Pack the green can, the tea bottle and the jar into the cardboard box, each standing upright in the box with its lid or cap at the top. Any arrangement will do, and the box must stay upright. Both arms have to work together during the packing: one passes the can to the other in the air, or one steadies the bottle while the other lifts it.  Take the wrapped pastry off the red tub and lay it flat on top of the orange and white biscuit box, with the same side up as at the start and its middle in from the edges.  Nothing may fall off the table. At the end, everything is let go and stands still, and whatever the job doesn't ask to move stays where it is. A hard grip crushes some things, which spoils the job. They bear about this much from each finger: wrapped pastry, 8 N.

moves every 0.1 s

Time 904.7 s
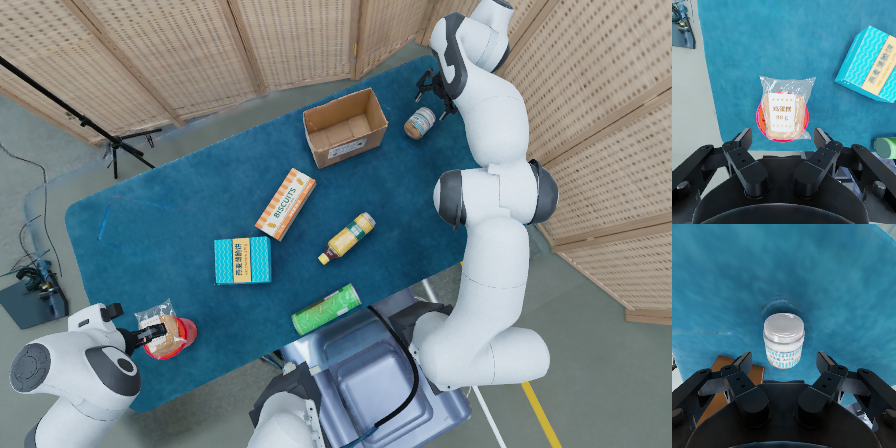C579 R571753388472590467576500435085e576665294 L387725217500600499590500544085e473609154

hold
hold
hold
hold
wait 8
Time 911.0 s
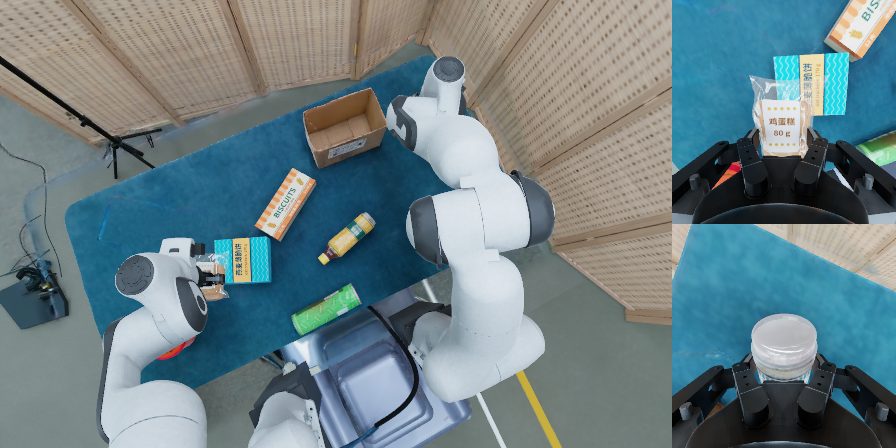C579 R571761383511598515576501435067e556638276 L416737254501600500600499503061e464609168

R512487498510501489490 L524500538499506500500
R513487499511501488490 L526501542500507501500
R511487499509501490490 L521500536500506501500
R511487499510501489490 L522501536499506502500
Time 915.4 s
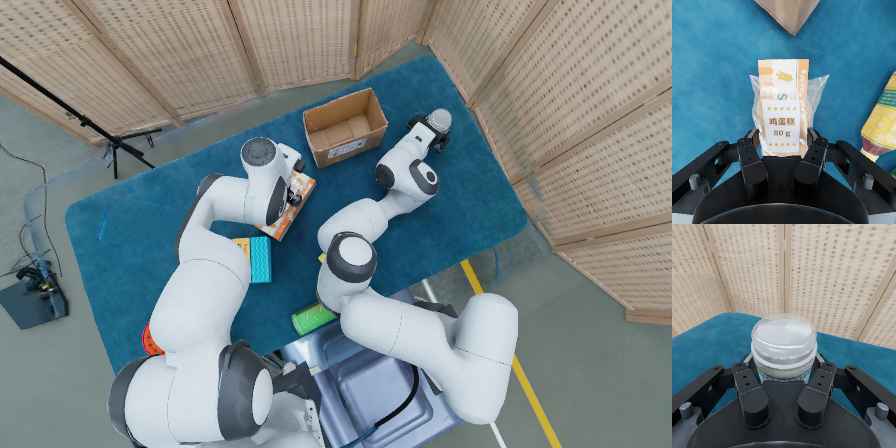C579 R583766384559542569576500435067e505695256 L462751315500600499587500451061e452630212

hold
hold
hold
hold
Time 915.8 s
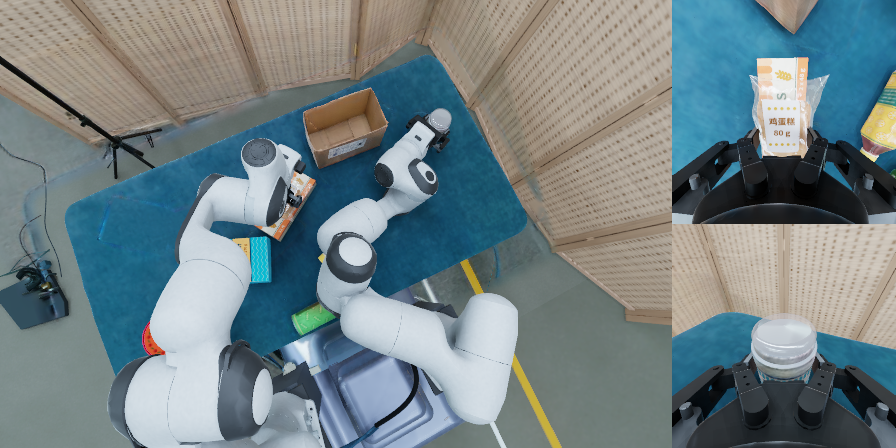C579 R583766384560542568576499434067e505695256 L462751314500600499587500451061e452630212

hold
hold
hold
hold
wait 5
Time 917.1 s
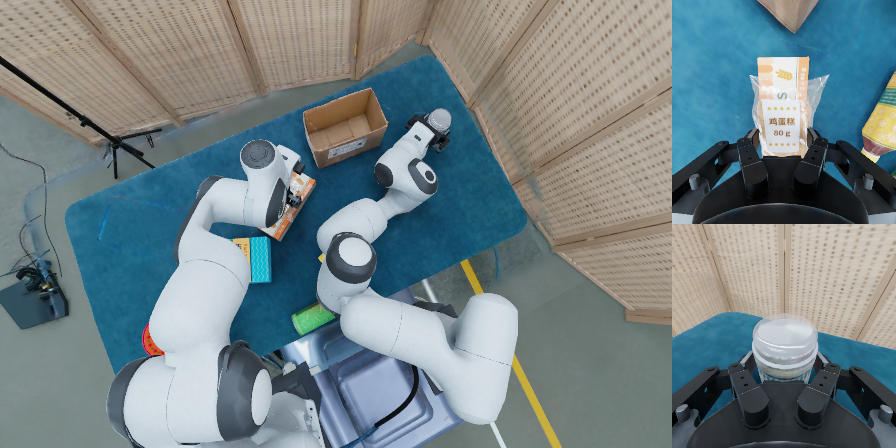C579 R583766384559542568576499435079e505694256 L461752314500600500587500451061e452630212

R501497499496499503511 L493523496
R501495499490497507500 L494522498
R502493499485496511500 L496521501
R501490500480494515500 L497515504
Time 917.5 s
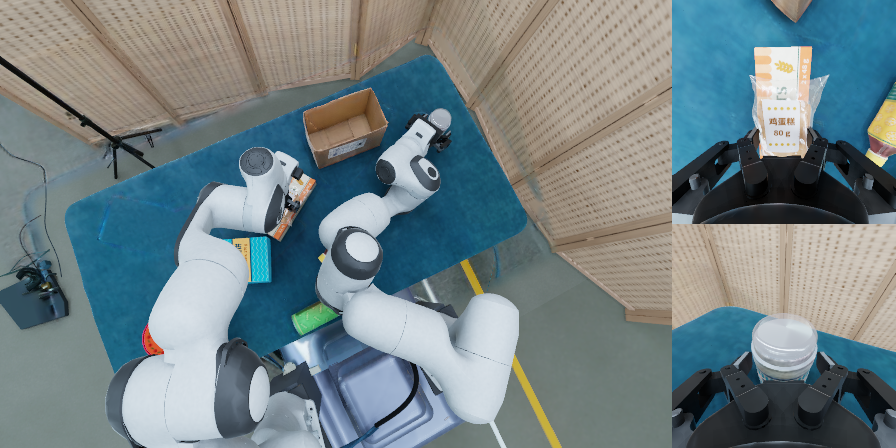C579 R583766384559546566576496436085e506689258 L460756312501600499587499451061e451631212

R499487501478493518500 L497511505
R495484501477491520500 L497508506
R492482501477491521500 L497506506
R490482500476491521500 L497506505500499501524
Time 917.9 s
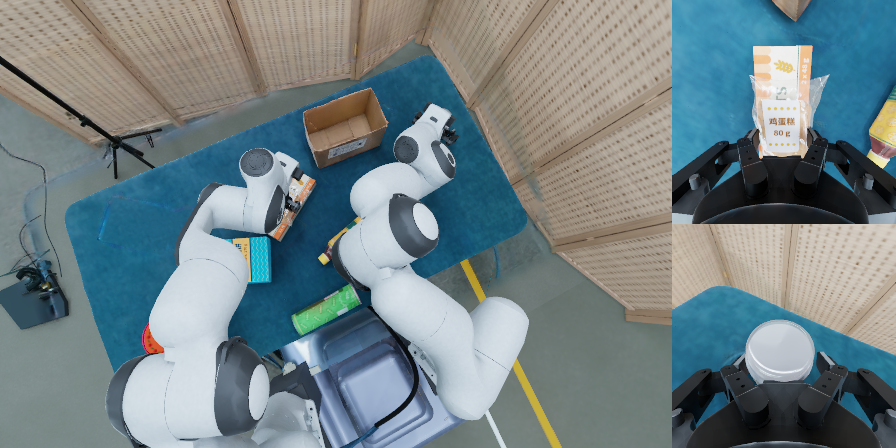C579 R585766383547570554580492441085e525659270 L460757312501600500587499451063e451631212

R488480501476491520500 L497506505500499501524
R488479504478490520500 L498498505500499501520
R489478506479489519500 L499490505500500500511
R492480506480489518500 L504476499499501501500
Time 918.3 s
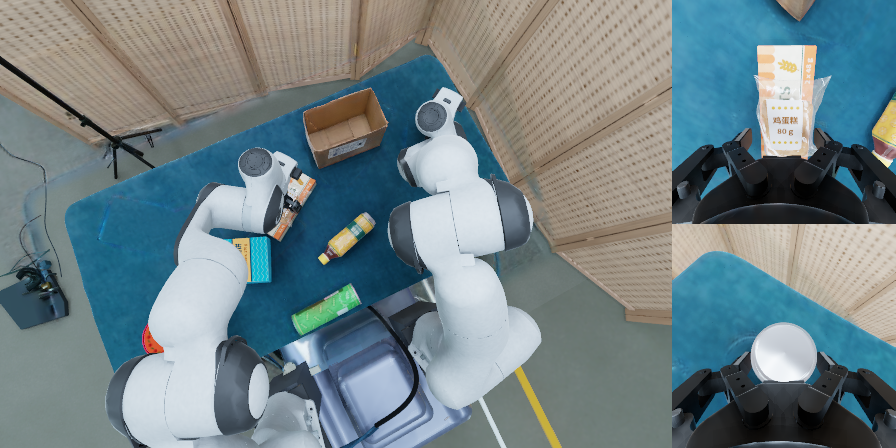C579 R583764382530588536585492447085e551639274 L459757313500600500588500452085e451631212

R494483506480489517500 L507464491498503502500
R495487507487492512500 L508467488497503502500
R495490507488493511500 L515472475496505503500
R493494506488493511500 L520482462494507504500
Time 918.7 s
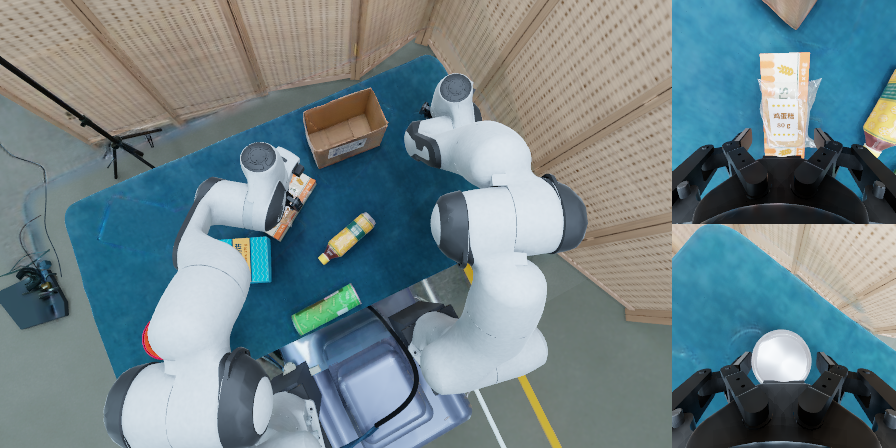C579 R583762381518596521588493454085e567635275 L461749312497600500586502450085e453628209

R492496506488493511500 L522489454493508504500
R495494508489493511500 L523494448492509505500
R497494510489493511500 L521495445492510506500
R498495511489494511500 L520496444492511507500
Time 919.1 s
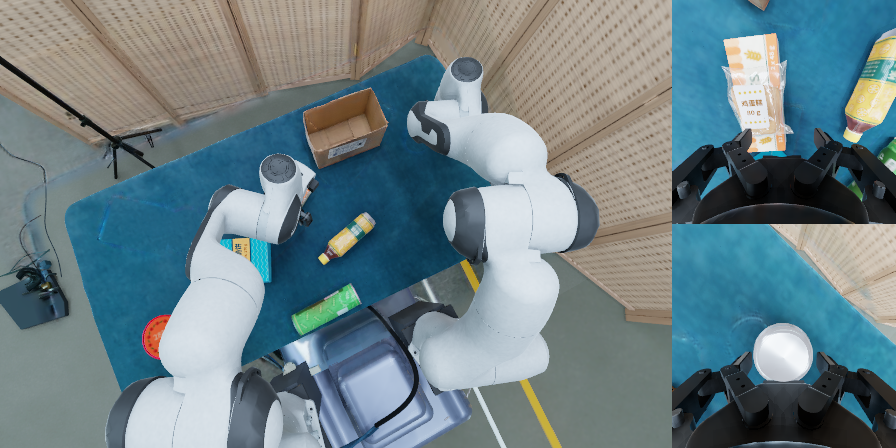C579 R582761379510599508591494458085e571635276 L468749300493600494582502443085e457623204

R498497513493495510500 L514495455493508506500
R497499515496495509500 L515495455494508506500
R497500514497496508500 L515496453493508507500
R496500512497496507500 L518497448493509507500
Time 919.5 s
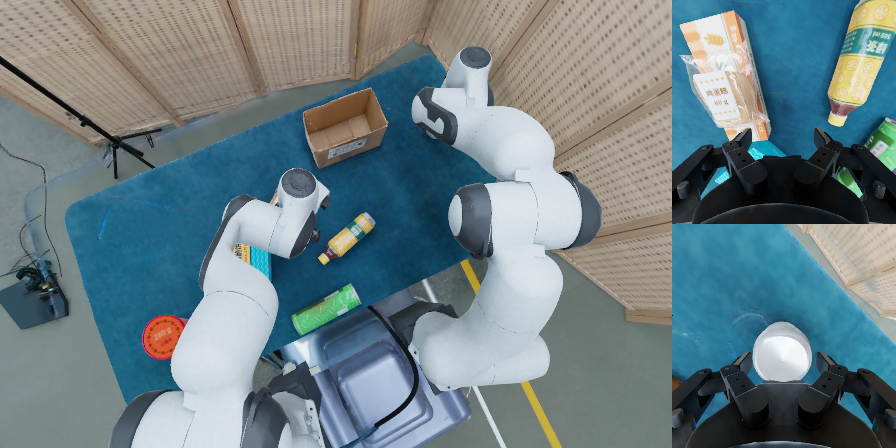C579 R583761379506600501592495460085e574637278 L473750291488599490577503437085e461621201

R496499513498496506500 L514496457494507506500
R497498513500497506500 L515496456494507507500
R497498513501497505500 L514496455494507507500
R497498512501498505500 L517498450493508508500
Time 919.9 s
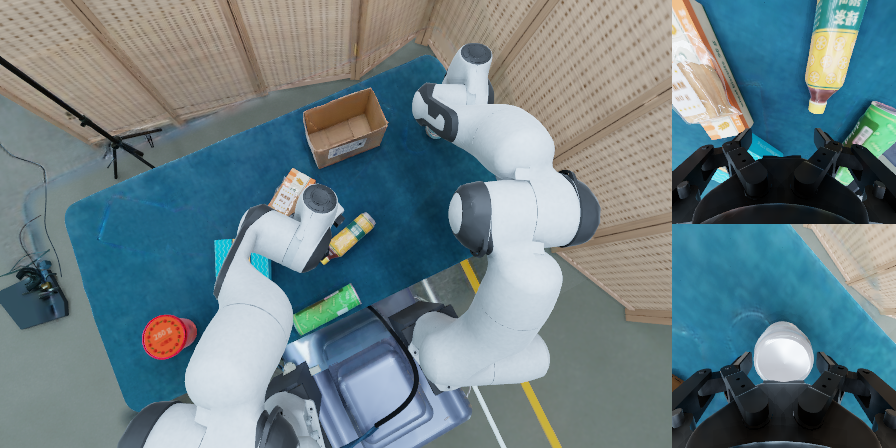C579 R582761380504600498592495461085e574638279 L478751280483597486572503431085e464618197

R497498511502498505500 L513497459495506507500
R499498510502498504500 L514497457495507507500
R500498507501498503500 L514497456495508507500
R500499504 L515497451494508508500
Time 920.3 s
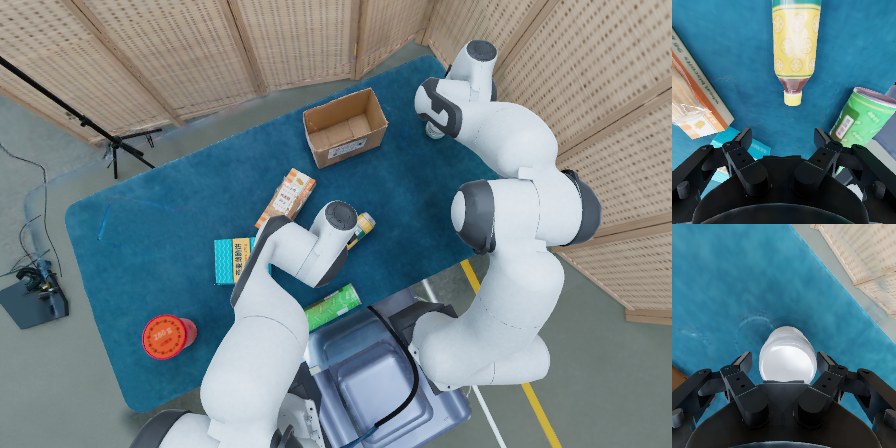C579 R582761382500600500593500463085e576639280 L485752268476595482566503425085e467616193

L512496459495506507500
R499501500500500500460 L512496458495507507500
R499501499500500499460 L512497457494508508500
R499500498500500499460 L514498452494509508500
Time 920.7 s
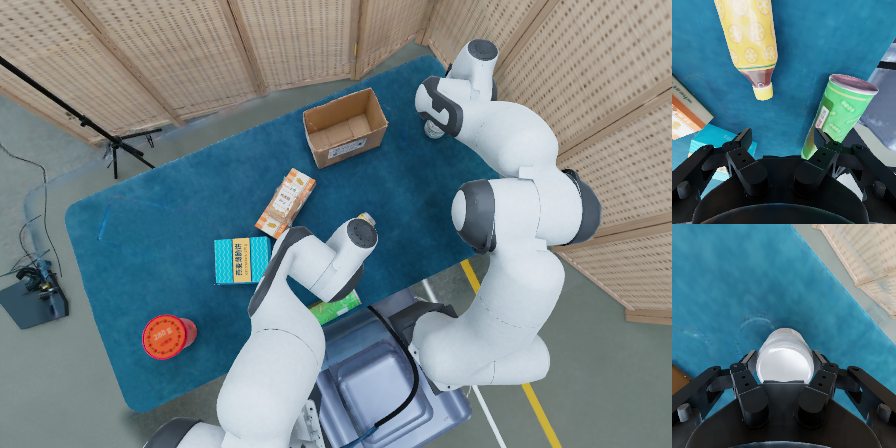C579 R582761383499600500593500463070e576639280 L490753258470593479560502420085e470615190

R499500499500500499460 L511497461495507507500
R500500498500500499460 L512497460495507507500
R500500498500500499460 L512497459495507508500
R500500498500500499460 L513497457495507508500
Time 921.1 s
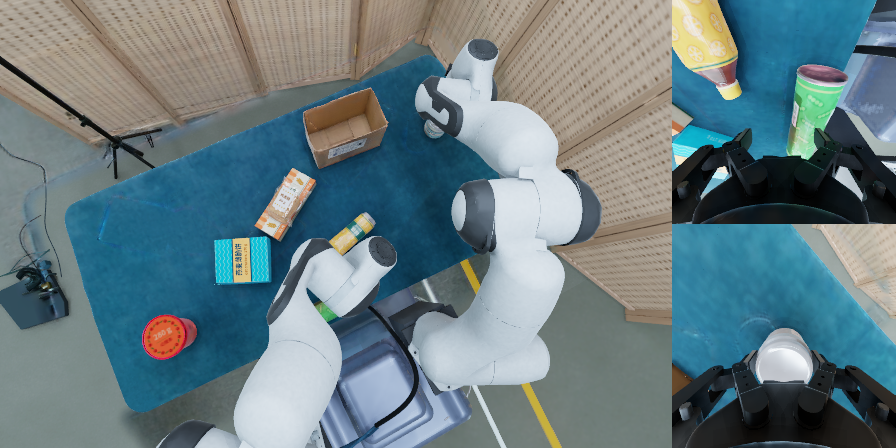C579 R582761383499600500593500463068e576639280 L495754248464591477555500416085e473615188

R498492498 L512497460495507507500
R496485498500499499490 L509496465496506507500
R489472497500496499490 L503495476497504505500
R484459497500494499490 L499494485498502504500
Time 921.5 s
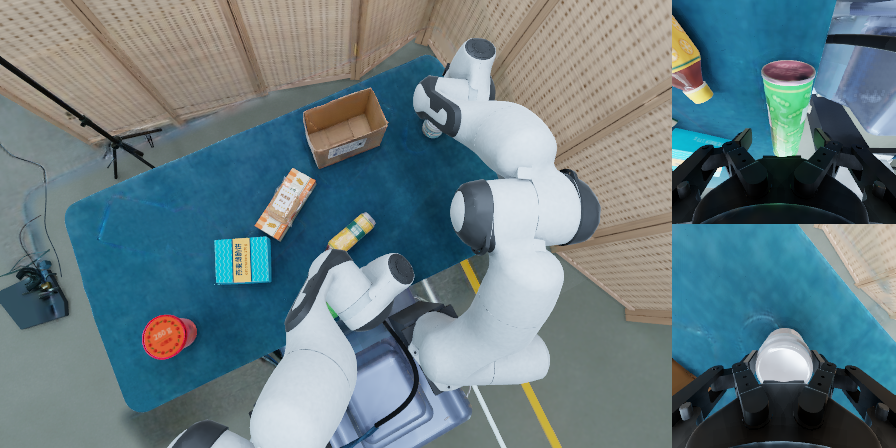C579 R579759383499600499594500465068e575639279 L500755239458588476549500413085e475614187

R482449497500492499490 L496494491499501503500
R480444496500490499490 L495494493
R479444495501489499490 L496494493
R478446495501488499490 L496494493
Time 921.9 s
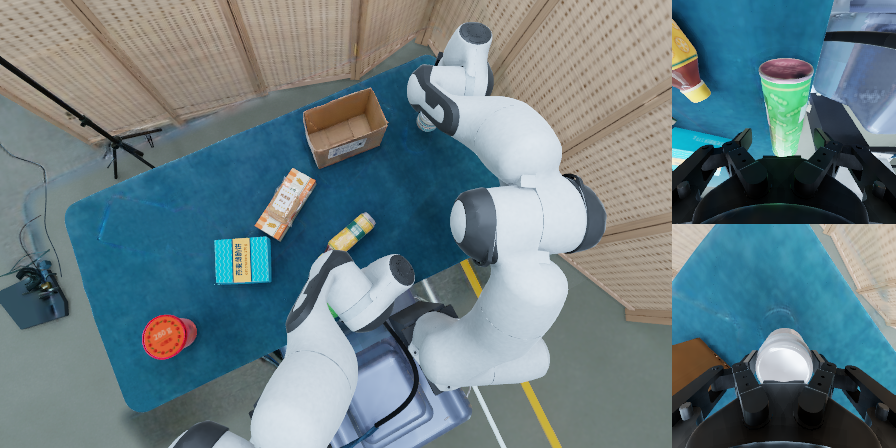C579 R573748383499600499596500472068e573634275 L499755238458587476548500413085e476614186

R484457494500491499490 L497494494
R484458494500491499490 L498495495
R483458495500490499490 L500497497
R481454495500488499490 L501499498
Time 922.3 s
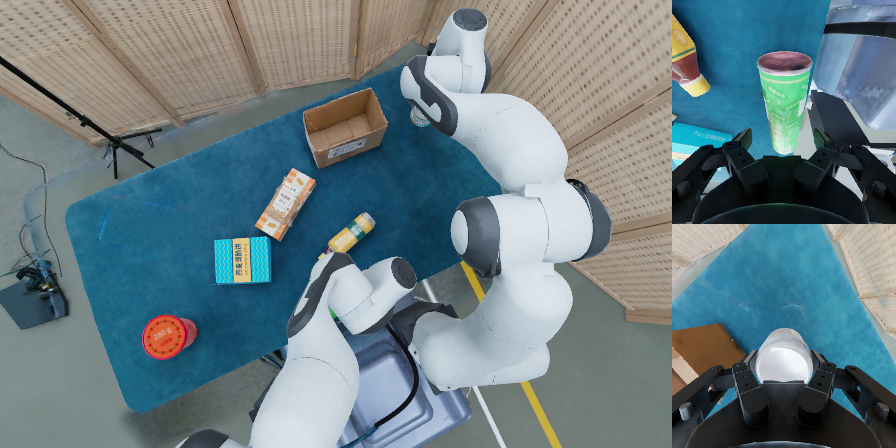C579 R564737382499600499599501483068e572630271 L498754237456586477548501412085e476614184

R484459496501490499490 L502500499
R482458496501490499490 L502501499
R480458496501490498490 L502501499
R476456495500488498490 L502501499
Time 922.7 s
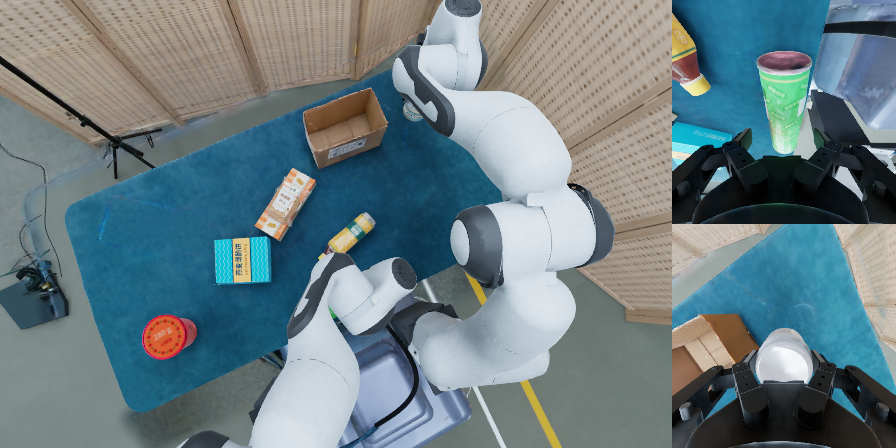C579 R557727381499600499600501493068e571627268 L498753237455586477548501412085e476613184

R482464496501491498490 L502501499
R477470496501490499490 L502501499
R472476496501490499490 L501501499
R466479495500488498490
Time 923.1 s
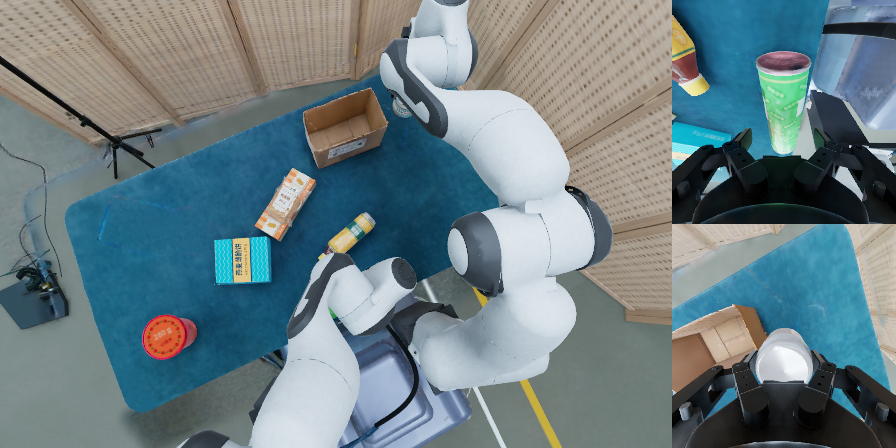C579 R547720380498600499600502503068e569626266 L498754237456587476548501412085e476613184

R475482496500491498490
R472485497501491498490
R470488498501490498490
R465490498501489498490
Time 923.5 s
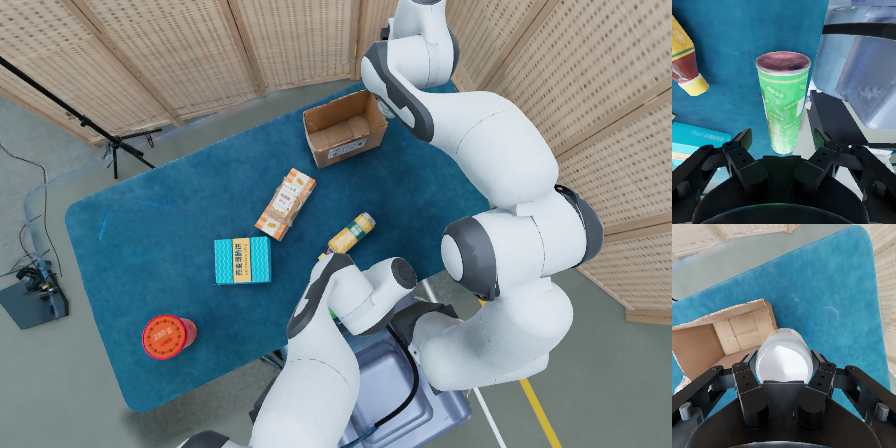C579 R538719378499600499599501511068e566626266 L499754237456587476548500412085e476613184

R471492499501491498490
R468493501501491499490
R466494502501490499490
R462495503501489499490
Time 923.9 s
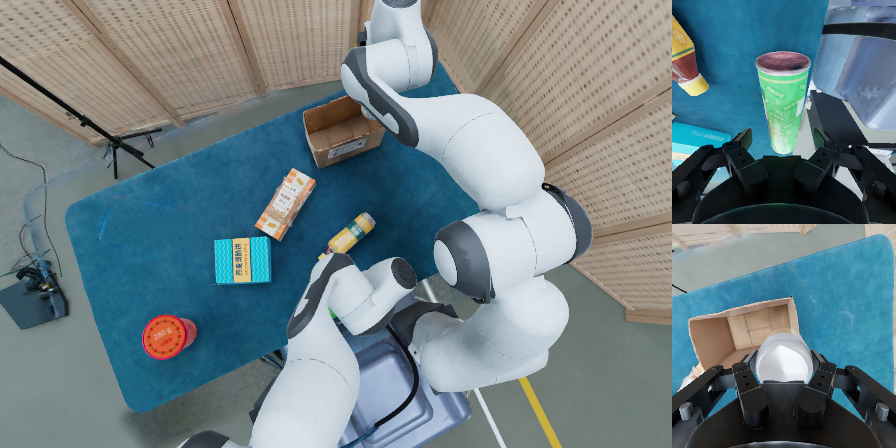C579 R526718376499600499598502520068e563627265 L499754237456587476548500412085e476613184

R469495504501491498490
R470495504501491498490
R474494505501492498490
R476494505501492499490
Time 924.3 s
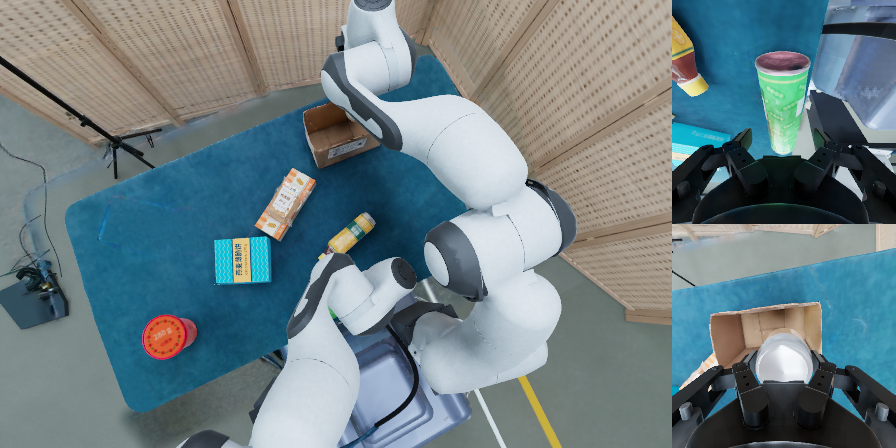C579 R515719375499600499596501529068e560628267 L499754237456587476548500412085e476613184

R479494506501493499490
R483494506501494499490
R488493506501495498490
R491493506501496498490
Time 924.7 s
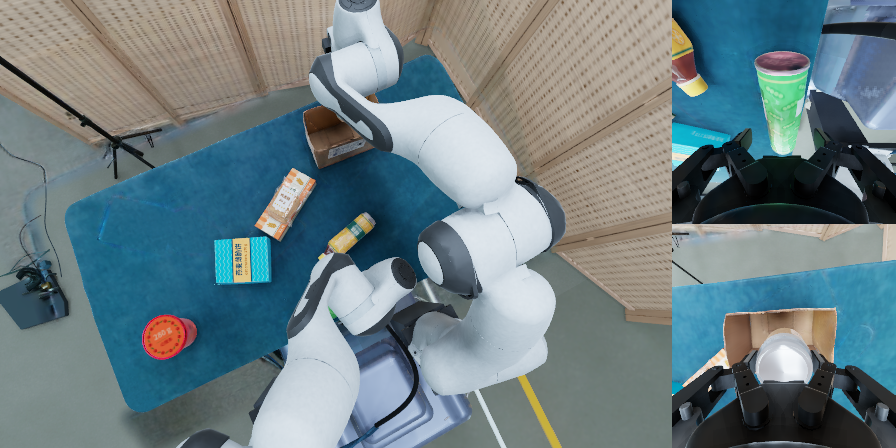C579 R508719374499600499594501534068e558630268 L499754237456587476548500412085e476614184

R492493506501496499490
R493493506501496499490
R493493506501496499490
R493494505501497499490
